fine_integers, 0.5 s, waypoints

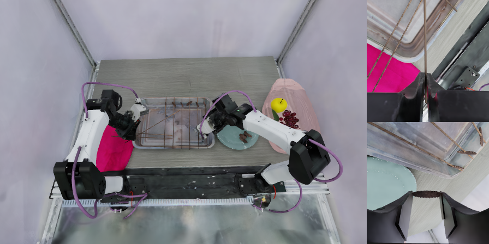R 303 -129 114, 38 32 -87, 71 50 49, 42. L 209 243 149, 7 -47 -88, -80 -55 23, 2. Camera -154 37 941, 47 -1 -88, -5 -100 -1
30327,-12925,11416,12952,25441,6953,4199,20927,24327,14901,24270,-11982,3872,157

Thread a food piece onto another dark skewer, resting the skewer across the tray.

32311,-10387,13791,11419,24173,9384,4014,18022,18697,16802,23841,-9958,3939,0
